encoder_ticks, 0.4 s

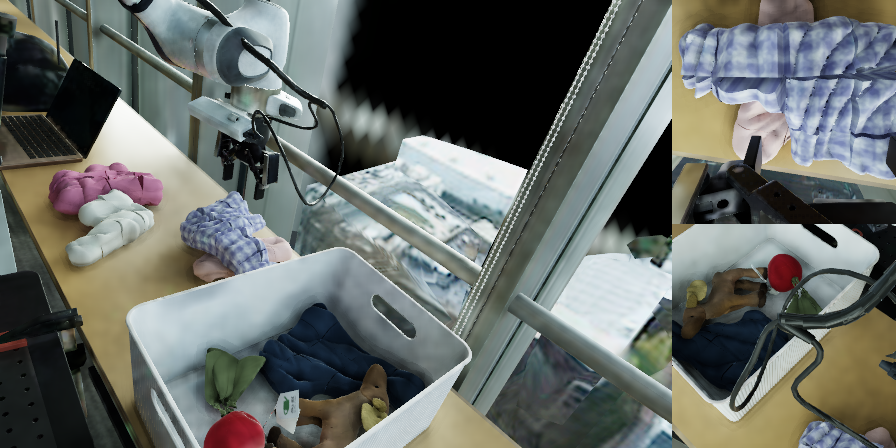R joints 23 45 -2 -80 1 125 6, 676 279 156, 0 1 -100, -28 96 1, 88. Camera 293 -411 554, 61 63 -48, 78 -58 22
2315,2563,2030,1141,2057,3470,2111,88

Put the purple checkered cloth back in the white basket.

2324,2618,2031,1153,2058,3511,2126,88
